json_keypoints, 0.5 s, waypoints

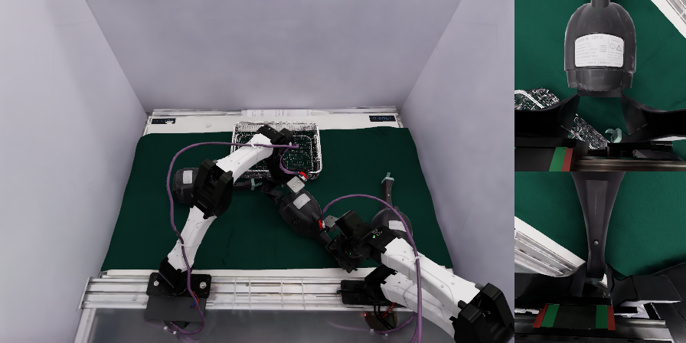R 93 -229 19, 16 19 -97, 72 -70 -2, 40. L 306 -33 70, -46 -45 -77, -69 72 0, 86. Camera -172 13 964, 54 6 -84, 5 -100 -4
{"right": {"points": [74.0, -251.3, 134.8, 72.1, -208.1, 19.0, 114.7, -249.7, 18.1]}, "left": {"points": [361.3, 20.6, 162.6, 269.3, 5.1, 70.3, 343.0, -71.0, 70.6]}}

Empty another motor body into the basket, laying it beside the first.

{"right": {"points": [75.7, -249.8, 136.7, 89.2, -220.2, 20.8, 103.5, -234.3, 20.6]}, "left": {"points": [349.7, 9.0, 147.7, 255.6, -5.7, 57.5, 329.4, -81.7, 55.1]}}
